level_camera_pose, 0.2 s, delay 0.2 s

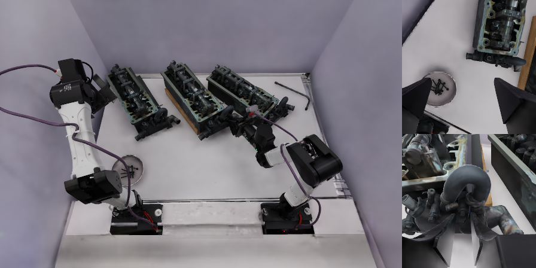R 130 833 543, -56 4 83, 82 17 54, 21. L -368 652 483, -26 80 55, 75 -19 64, 86. Camera 963, 0 87 49, 100 1 0
R533708386444504583582517554021 L408663371474580555575481564086

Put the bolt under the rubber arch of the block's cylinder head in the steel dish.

R532709387444506583582516554022
